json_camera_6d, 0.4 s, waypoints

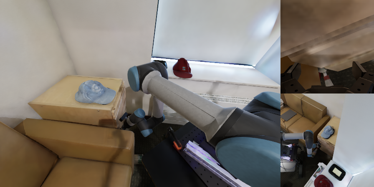R -174 321 850, -61 62 49, 32 -36 87, 85. Camera 500, 5 -77 -64
{"arm": {"position": [-0.174, 0.321, 0.850], "rotation": [-0.721, -0.692, -0.023, 0.322, -0.364, 0.874], "gripper": 0.085}}

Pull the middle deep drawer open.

{"arm": {"position": [-0.170, 0.315, 0.858], "rotation": [-0.717, -0.697, -0.023, 0.323, -0.361, 0.875], "gripper": 0.085}}
